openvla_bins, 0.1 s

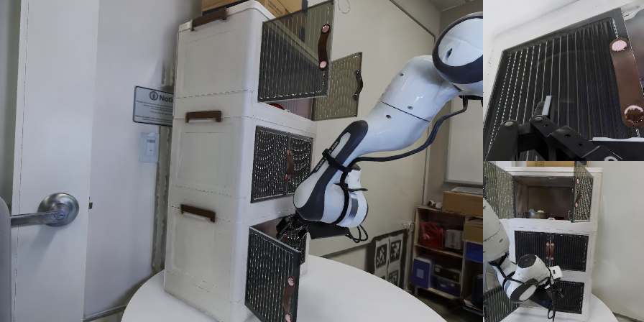R 157 255 890, -34 74 58, -88 -4 -47, 88. Camera 440, 6 -100 -2

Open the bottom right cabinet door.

129 128 128 128 128 128 253
